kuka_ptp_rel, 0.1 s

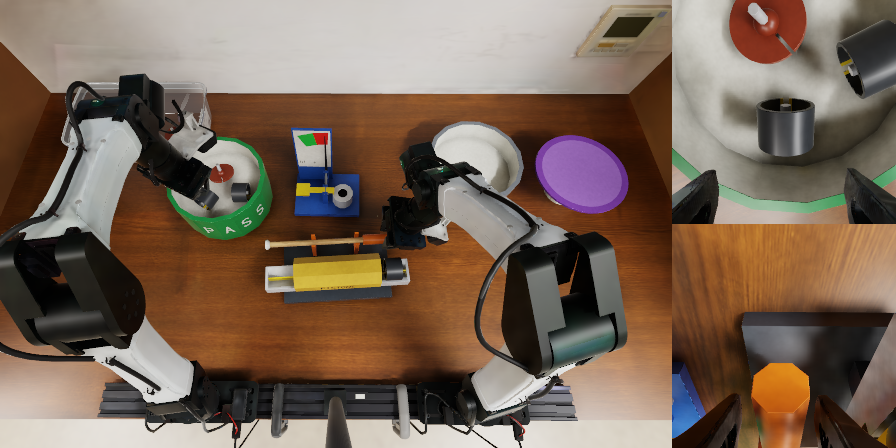R joints 15 106 69 -49 -20 103, 315 -102 72, -2 35 -94, -100 -6 0, 38. L joints 7 109 95 -67 2 33, 394 293 156, 15 -3 -99, -44 -90 -4, 62. Camera 43 1 785, 39 1 -92, 1 -100 0

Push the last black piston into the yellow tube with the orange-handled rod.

R: PTP_REL {A1 -0.01, A2 0.00, A3 -0.02, A4 0.01, A5 0.03, A6 0.15}
R: GRIP(8.9)
L: GRIP(61.9)
